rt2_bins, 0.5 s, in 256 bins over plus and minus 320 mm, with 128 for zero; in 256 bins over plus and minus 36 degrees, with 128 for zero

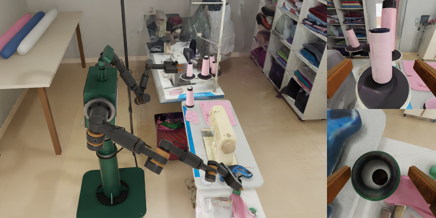R 760 -471 48, 63 16 -76, 24 -97 0, 68. L 602 582 247, 99 4 -10, 4 -100 0, 72. Camera 243 -1539 1310, 8 82 -56, 100 -10 0

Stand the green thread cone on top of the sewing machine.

0 128 128 126 128 128 128 14 128 128 128 128 128 128 0
